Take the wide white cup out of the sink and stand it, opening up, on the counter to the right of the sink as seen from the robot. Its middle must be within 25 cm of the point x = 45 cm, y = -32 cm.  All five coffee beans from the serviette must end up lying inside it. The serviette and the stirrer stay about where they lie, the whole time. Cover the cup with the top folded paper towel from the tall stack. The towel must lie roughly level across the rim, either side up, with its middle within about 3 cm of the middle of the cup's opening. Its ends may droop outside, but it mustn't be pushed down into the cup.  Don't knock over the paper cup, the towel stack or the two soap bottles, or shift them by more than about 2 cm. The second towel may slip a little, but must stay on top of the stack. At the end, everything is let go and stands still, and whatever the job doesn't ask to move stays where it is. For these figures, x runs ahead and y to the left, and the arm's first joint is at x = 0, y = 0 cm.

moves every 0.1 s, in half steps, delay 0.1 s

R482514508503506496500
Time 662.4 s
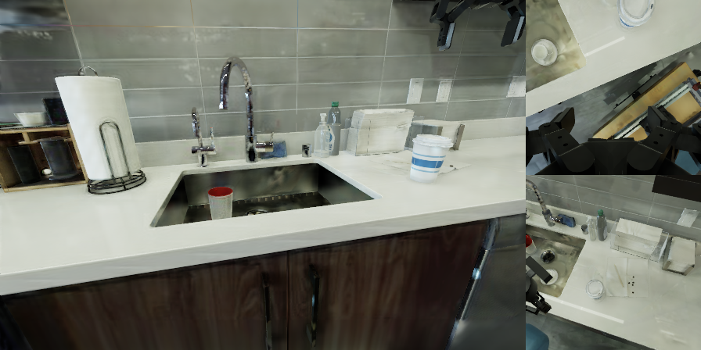C519 R588483352498600501597502475085

R462528514508514493500
R427556529515526485500
R396580539521538479500
R368602550525548475500
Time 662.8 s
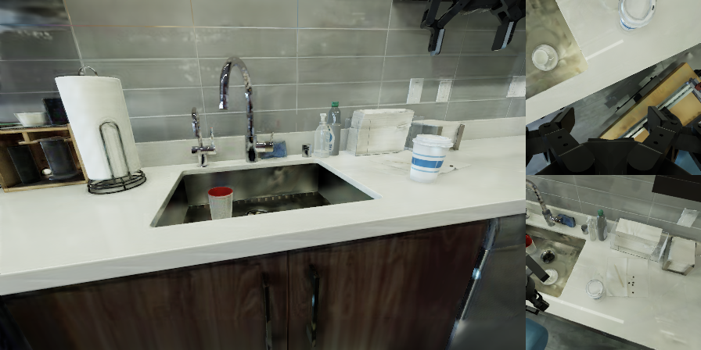C519 R584486354501600504595500470085

R348616556528554473500
R336626558532558471500
R330630560534560470500
R327632559534560470500
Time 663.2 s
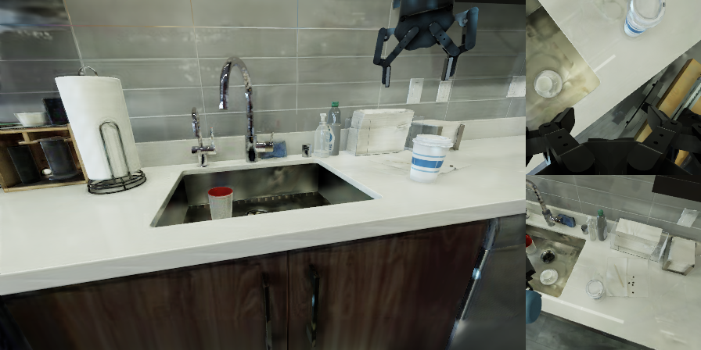C519 R568498361514598513586494450085

R327634559535560469500
R327634559535560469500
R327632559535560469500
R334636559535560467500
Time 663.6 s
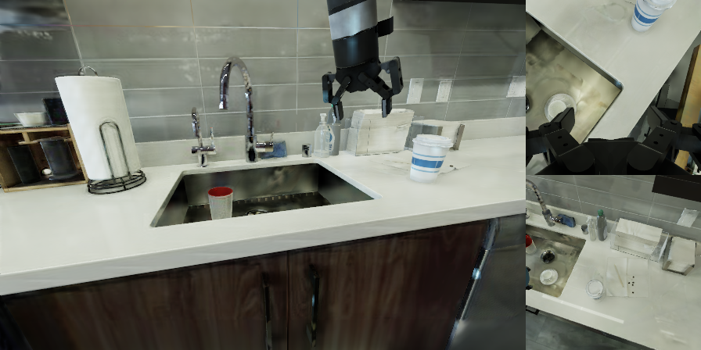C519 R547514368531593521570493429085

R341640560535560467500
R359650559534556466500
R374658561532552462500
R396670560528546460500
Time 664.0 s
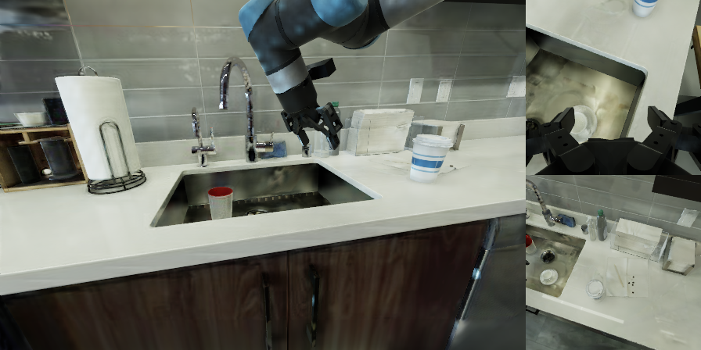C519 R528530376548584523549496413085

R412678560524542457500
R433690560521536454495
R450698559519532451495
R465696556516528450493
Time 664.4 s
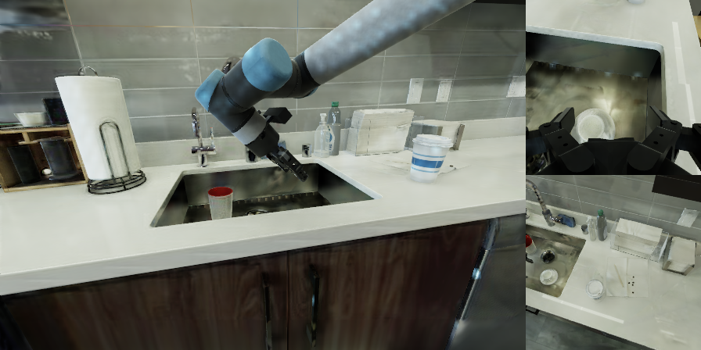C519 R517550384566572521531498405085

R477692554514526451490
R485662543512520459500
R490632535509516467500
R494590522506510478500
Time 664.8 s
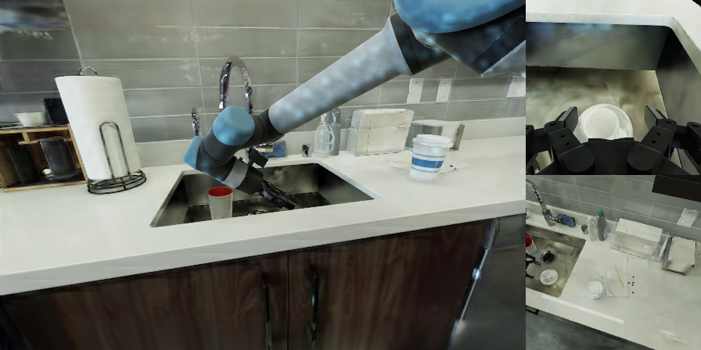C519 R513572390581557516520500402076

R498558513504506486500
R501532506501504493500
R502518504
R503510501
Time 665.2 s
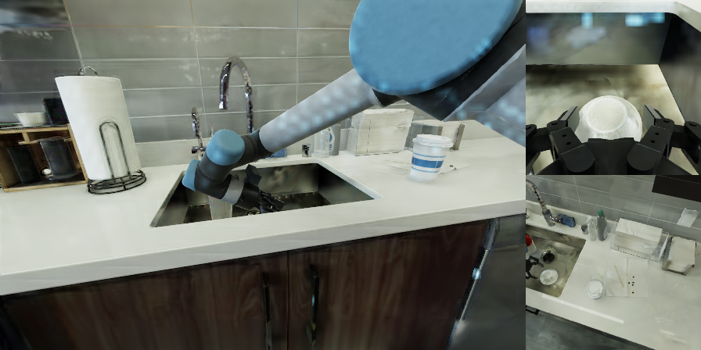C519 R512580393585551515517501401075

R503506501
R503506501
R502504499
hold
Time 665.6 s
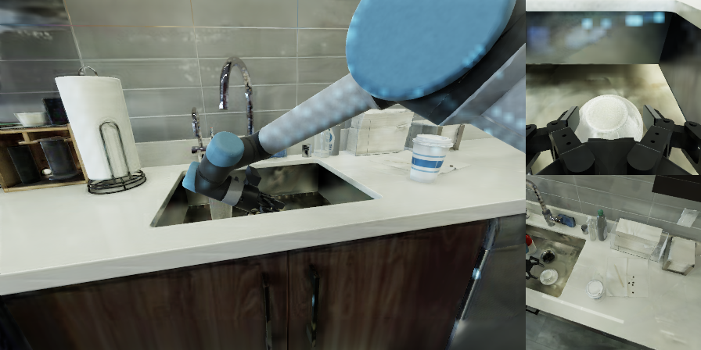C519 R512581393585550514517500401075

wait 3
R515504506
R529510511
R541514516
R546516521
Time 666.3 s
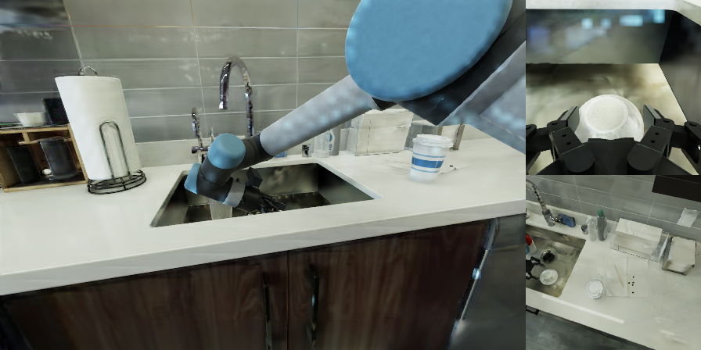C519 R514582393585550514516500401075

R536520516
R527522512
R516520509
R509516504
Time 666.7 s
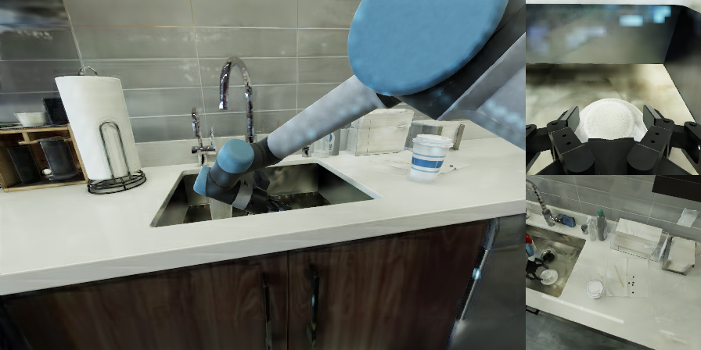C519 R519585395585550514516499401075

R505512504
R503508501
R503506501
R503504501
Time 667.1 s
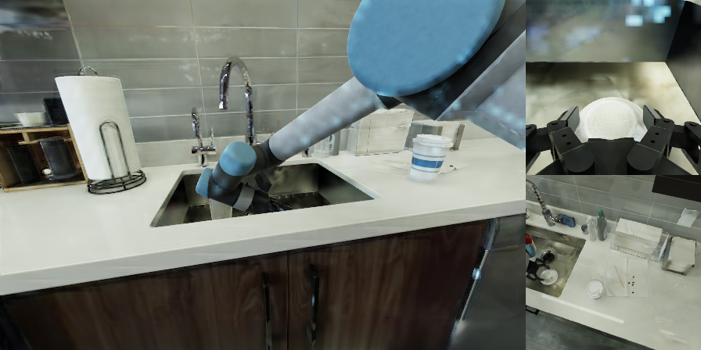C519 R519587395585550514516500401075

R503504501499498498491
R503504501499500498491
R500504500499500498474
R500502500500500500474
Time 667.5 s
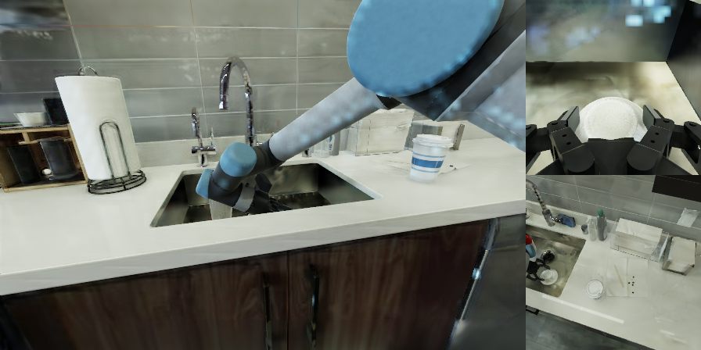C519 R519587395585550514516500401070

R500500500500500500482
R500500500500500500482
R500498500500500500483
R500494500
R499486498499500503490
R499480498501500506490
R499452494499500514490
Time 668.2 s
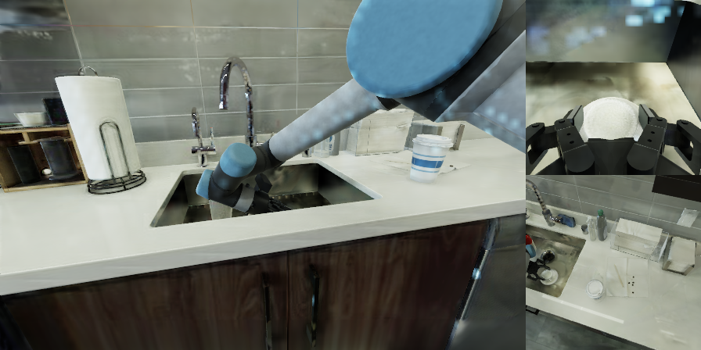C519 R520587395585550514517499401063

R500426491498500522486
R499402487495500537486
R499386482493500550486
R499378478490500565490
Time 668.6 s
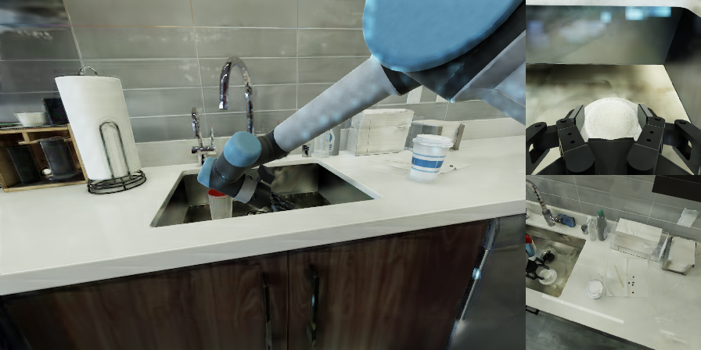C519 R520581394581557513517499401062

R500376475490500576490
R498374471488500586490
R498372471487500592490
R497372470487500596490
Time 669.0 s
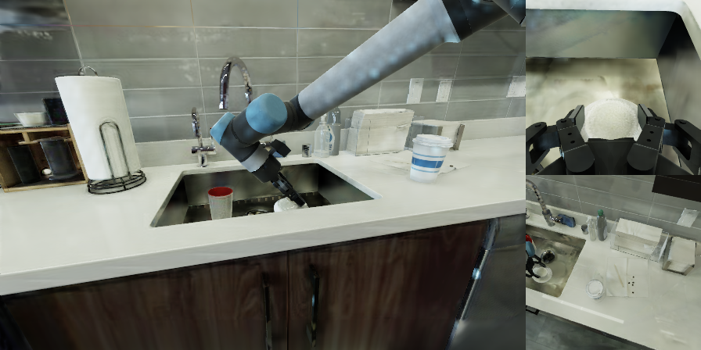C519 R520567392562578509516499401062

R497370470486500599490
R501372468487500601490
R506374469487500601490
R513380470486498599490
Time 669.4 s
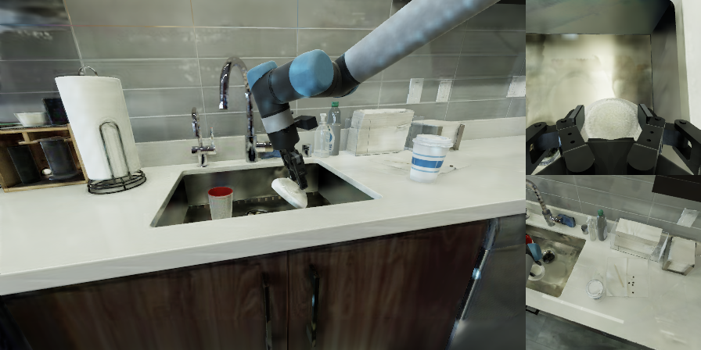C519 R520554388526596503516498401062

R520386471488498598490
R536390471490498590490
R550394470491500583490
R581396469493500570490
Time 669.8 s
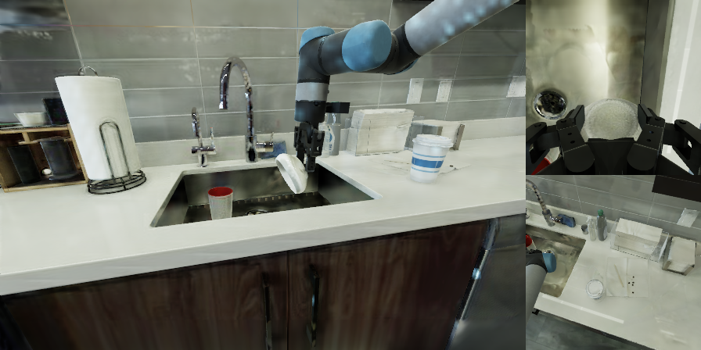C519 R523541384487599496516498401062

R608400468493500558490
R642412468495500549490
R665424468495500541490
R683434468497500536490
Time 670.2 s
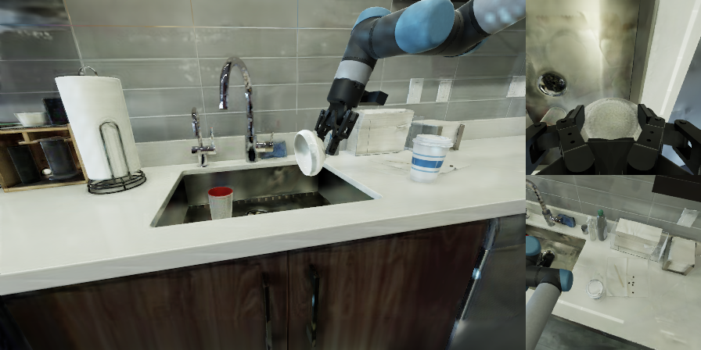C519 R536530381462592492517499401062

R695442468498500533490
R699446468498502533490
R701448467497502531490
R702450469497502531490
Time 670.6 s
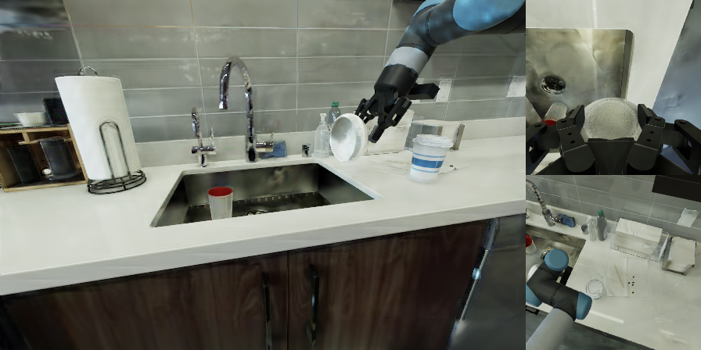C519 R559523378450586490517499401062

R704450468497500531490
R702452469497500531490
R703452470497500531490
R703454479499502530490
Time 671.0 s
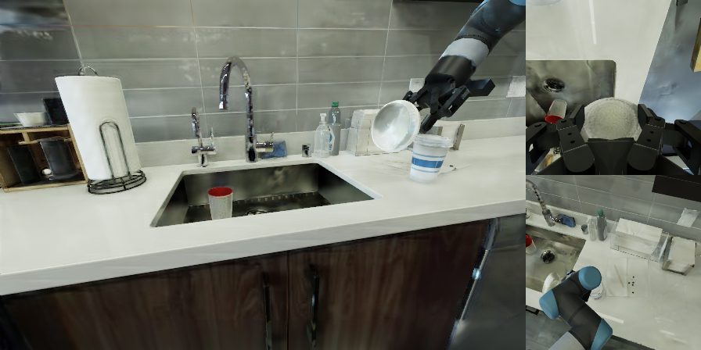C519 R584519374439579488517498401062

R703460487499502530490
R701470501499502530490
R701480513498500529490
R701492529499500528490
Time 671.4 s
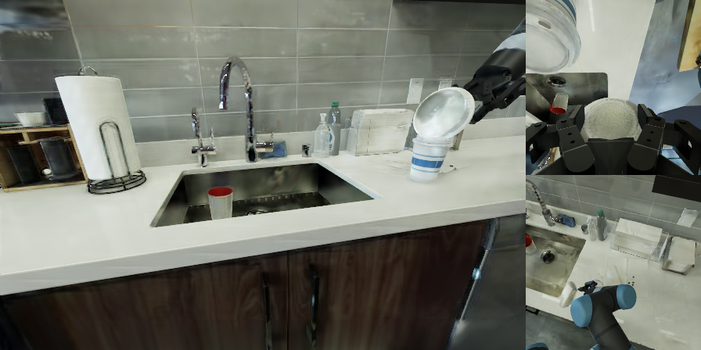C519 R608514372430570487517499401062

R700502543498500526490
R697514556498500526490
R695524568497500524490
R684540570496500523490
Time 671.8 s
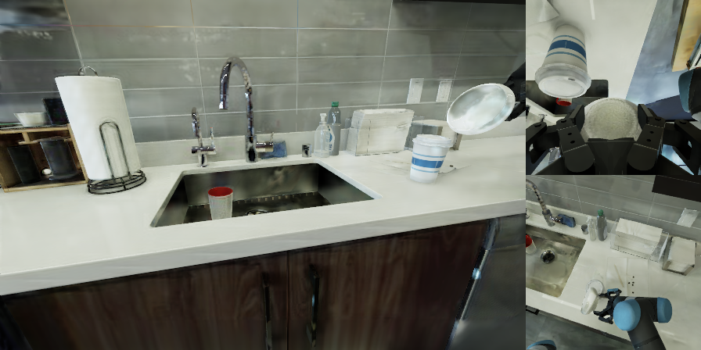C519 R632515377422562486517499401062

R674554571498500522490
R646568561499502519490
R622578552500502516490
R593584540500502512490
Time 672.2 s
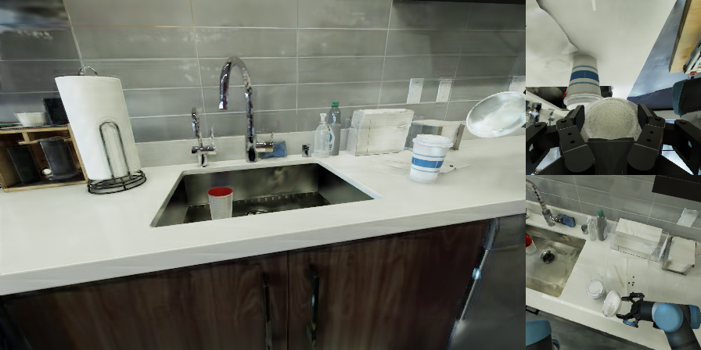C519 R653521385417554486517500401062

R573590533499500507490
R555596525
R540602519
R528610514
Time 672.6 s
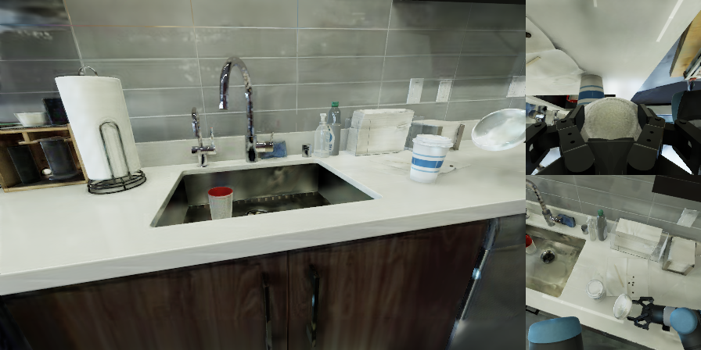C519 R663532389415550485517500401062

R518614508
R510600506
R504582503
R501560502
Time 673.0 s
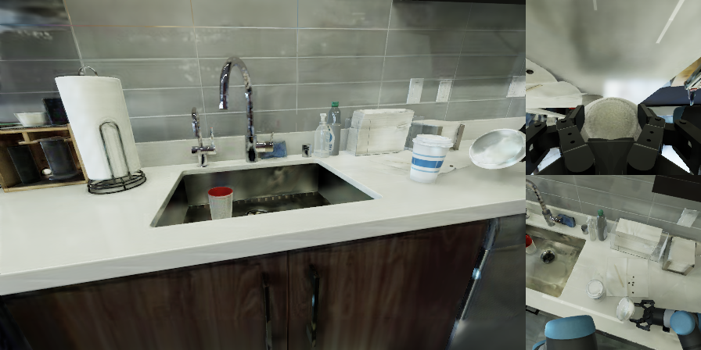C519 R665545391415550485517500401062

R501544502
R500528500
R500516500
R500508500
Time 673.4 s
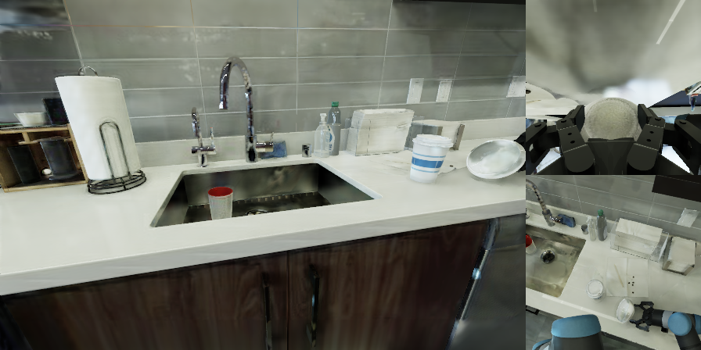C519 R666551391415550485517500401062

hold
hold
hold
hold
R500498500500500500514
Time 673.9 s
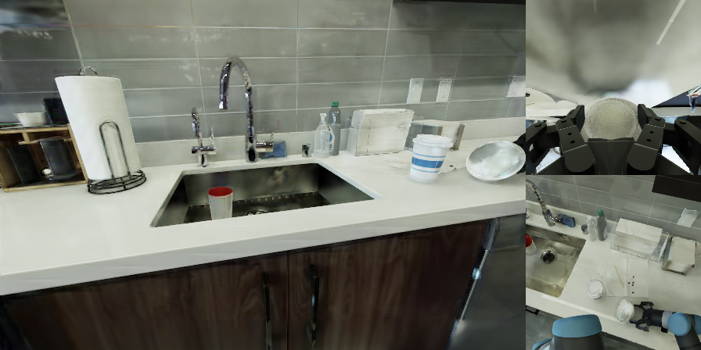C519 R666552391415550485517500401062

hold
R500496500500500500506
R500496500500500500506
hold
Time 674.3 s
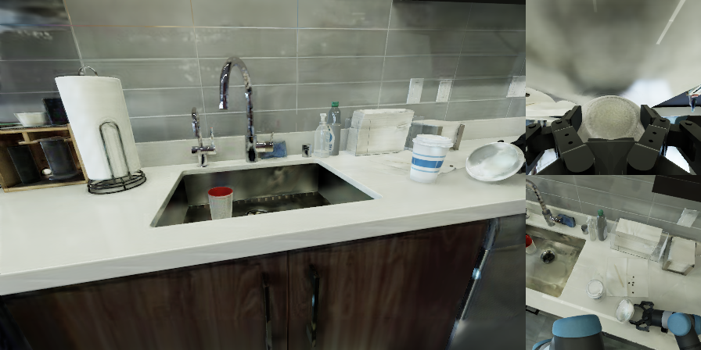C519 R666552391415550485517500401072

R501496502500500500495
R501496502500500500505
R501496502500500500506
R501498502500500500510
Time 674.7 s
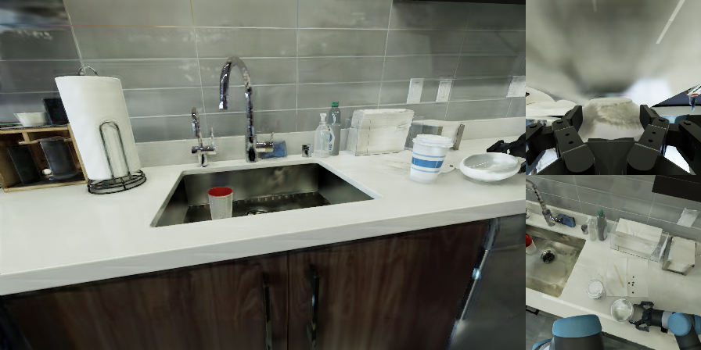C519 R666552391415550485517500401069

R500498500500500500507
R498498501500500500508
R498500501500500500508
R498500501500500500508
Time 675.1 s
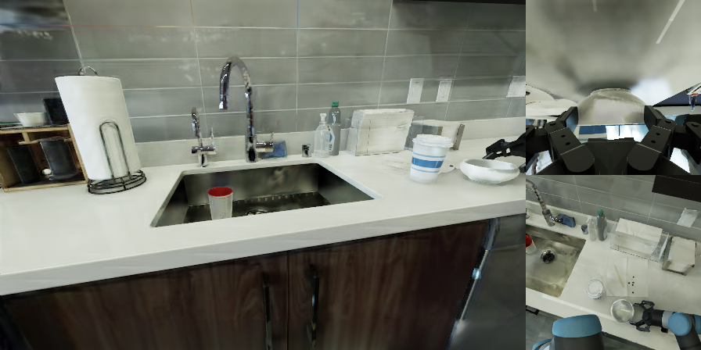C519 R666551391415550485517500401077

R498500501500500500508
R500498500
hold
R513500502
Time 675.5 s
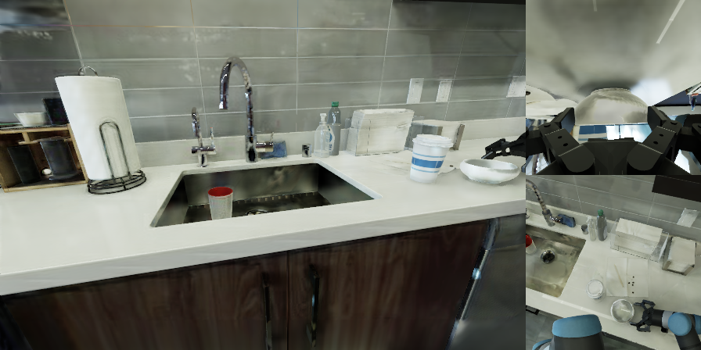C519 R666551391415550485517500401085

R525502504
R535500506501500497500
R544500505502500495500
R551478506503500485500
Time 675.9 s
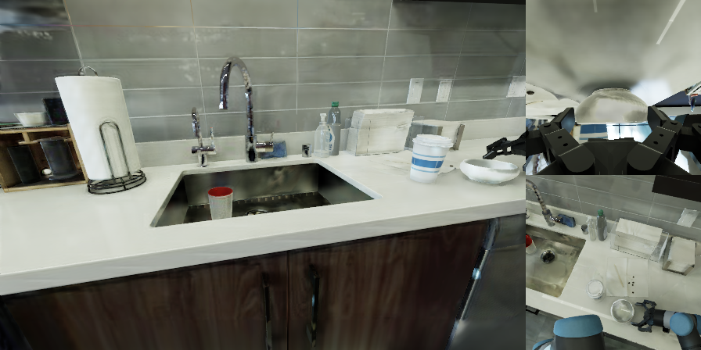C519 R668551391415550485517500401085

R557458508504500475500
R551440527506500460494
R543426545510500447494
R514430588511500432476
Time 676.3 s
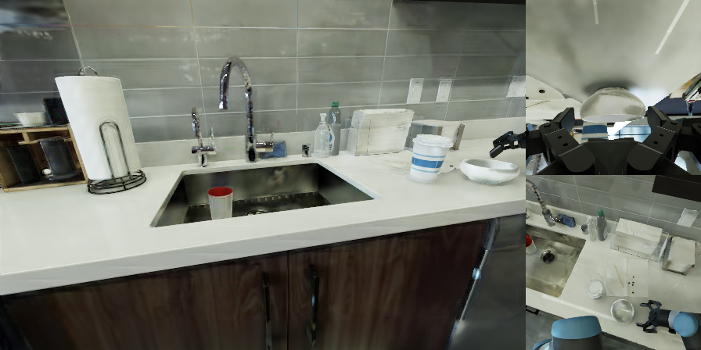C519 R674547393420558486517500401085

R488436628513500424476
R458460644513500420470
R439480650515500419470
R421504642513500424475
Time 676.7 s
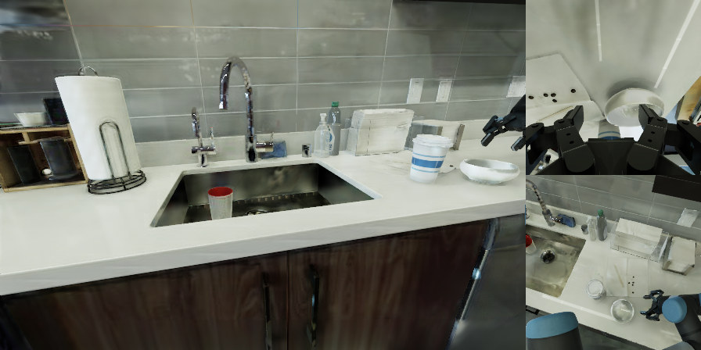C519 R673540406441580489517499401063

R409522633513502429479
R399538624513502436481
R393548616512502439482
R390554611511500441481
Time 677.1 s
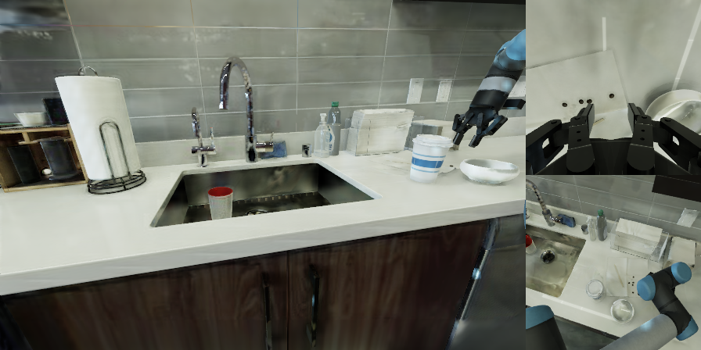C519 R663541422468594494517499401040

R391558608510500444483
R404554592508500452487
R421548576507500459488
R446536550503500473500
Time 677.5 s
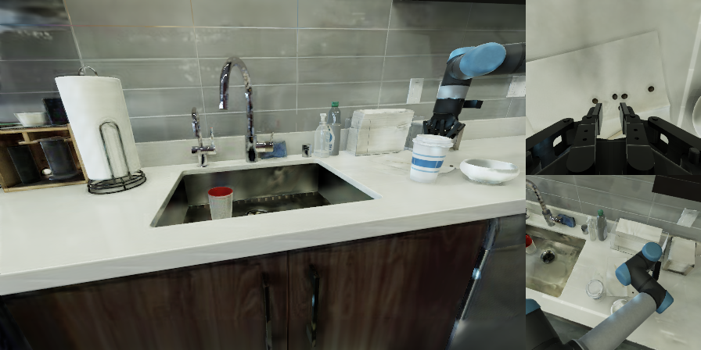C519 R651547435490600498517500401022

R466526530502500483500
R482518517500500491500
R490514508
R497510504
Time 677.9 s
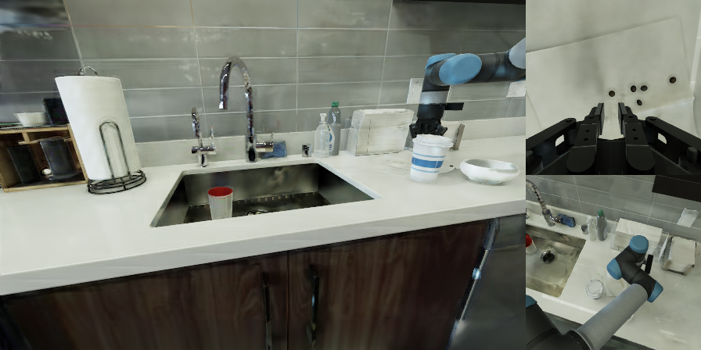C519 R645549440499600500517500401018

R499508503
R500508500
R502506499
hold
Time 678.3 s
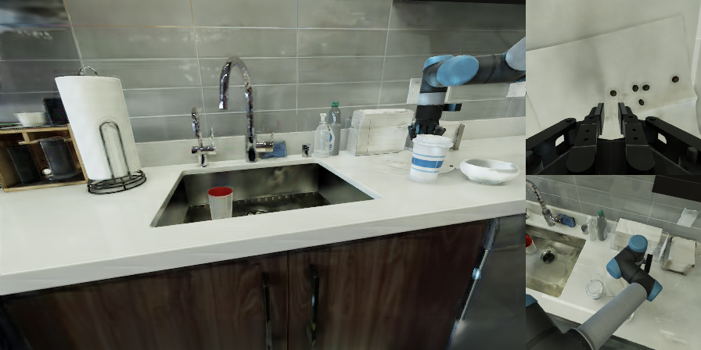C519 R645550441500600500517500401018

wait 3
R504502498
R506506499
R509510500
R511512499
R511514499
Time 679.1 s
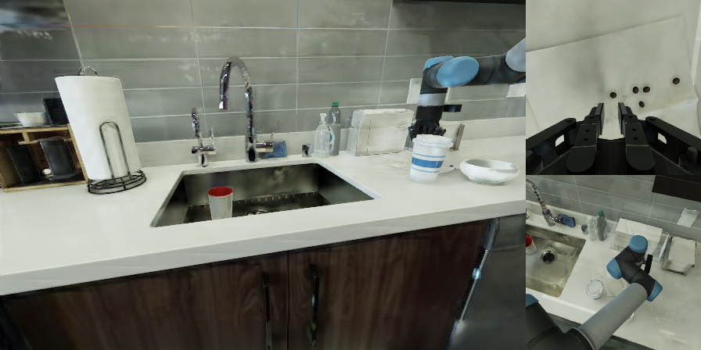C519 R646551441500600500517500401018

R511514499
R509514500
R509514500
R509512500
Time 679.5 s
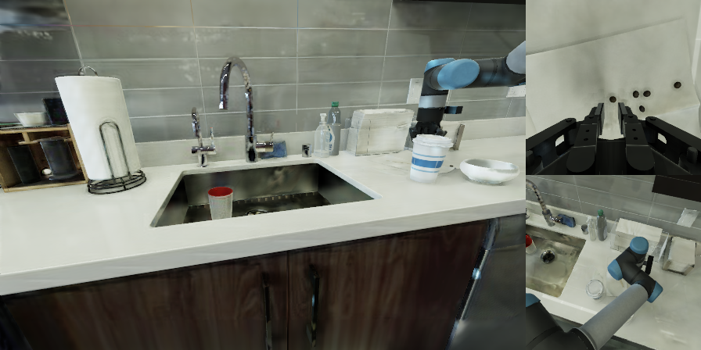C519 R647553441500600500517500401018

R509512500
R506512499
R506512499
R506512499
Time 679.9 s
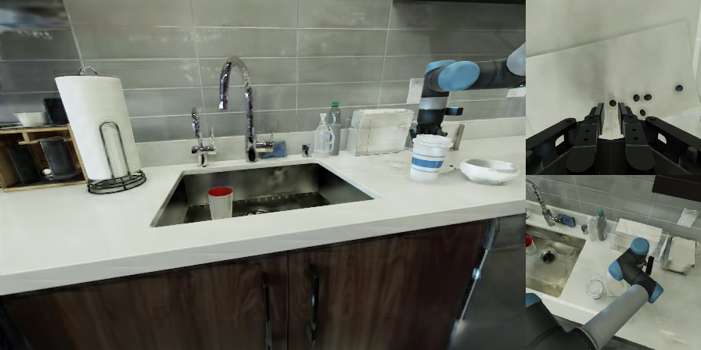C519 R648554441500600500517500401018

R506512499
R508510498
R508510498
R508510498
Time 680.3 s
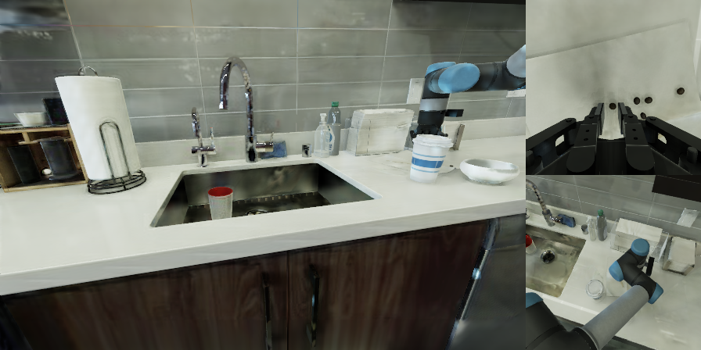C519 R648555441500600500517500401018

R508510498
R506510499
R504510500
R502508499
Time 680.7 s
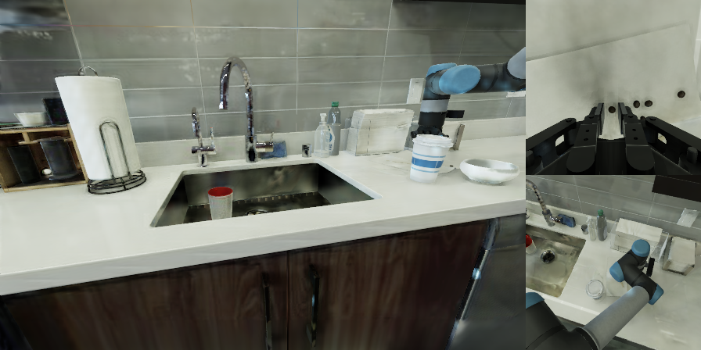C519 R649556441500600500517500401018

R502508499
R502508499
R502508499
R502508499
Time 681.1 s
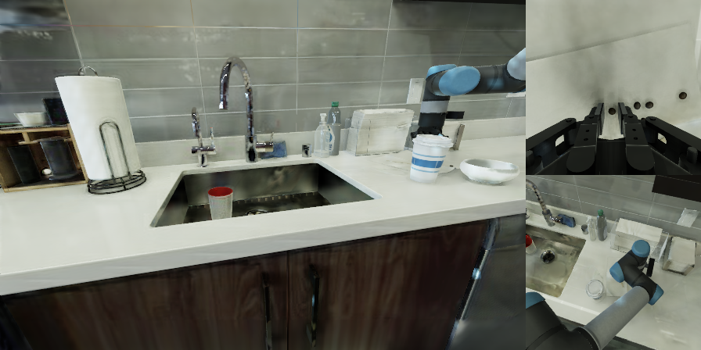C519 R649557441500600500517500401018

R502508499
R502508499
R499508498
R499506498
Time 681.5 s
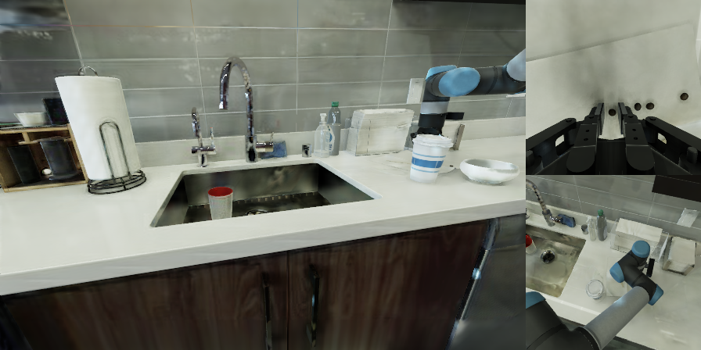C519 R649558441500600500517500401018

R499506498
R501504497
R501504497
R501504497
R501504497
R501502497
R501502497500500500482
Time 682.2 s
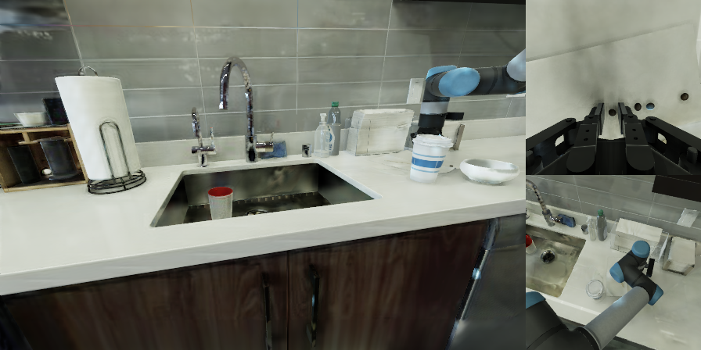C519 R649558441500600500517500401018

R499502498500500500482
R501502497500500500482
hold
R500500496498500501492
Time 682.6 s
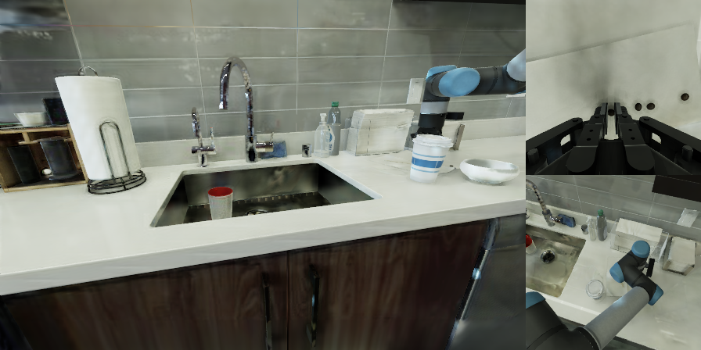C519 R649558441501600500517500401009

R500500496498500501491
R498500496498500501491
R498500496
hold
hold
hold
hold
R499498498
hold
hold
R500500500
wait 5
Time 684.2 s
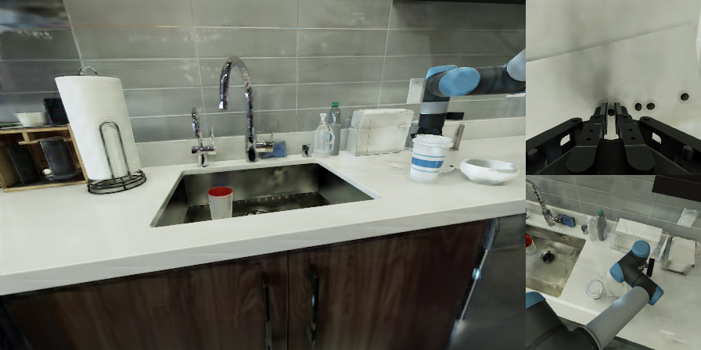C519 R649558441500600500517499401009

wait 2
R500476500
R500454500
R502416492
R505384484
R513382449
R520388416
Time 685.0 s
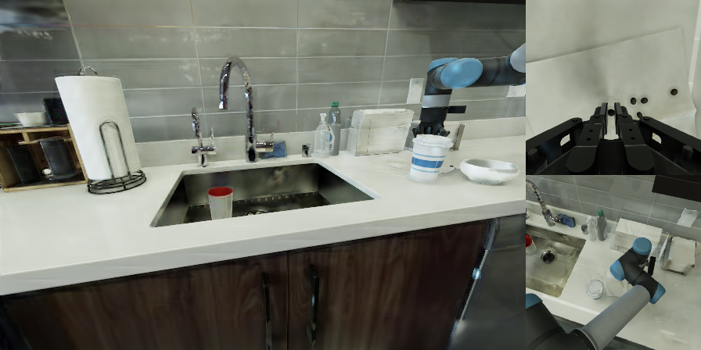C519 R649550440500600499517499401009

R531418373
R537446338
R543470312
R544484298
